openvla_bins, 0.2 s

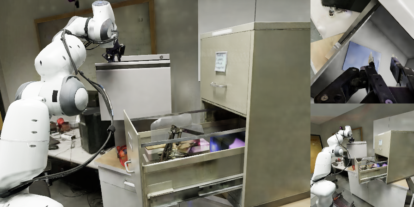R -216 -234 1155, 5 57 82, 74 -57 35, 32. Camera 680, -5 -97 -23

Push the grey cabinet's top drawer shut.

132 118 107 128 104 90 93
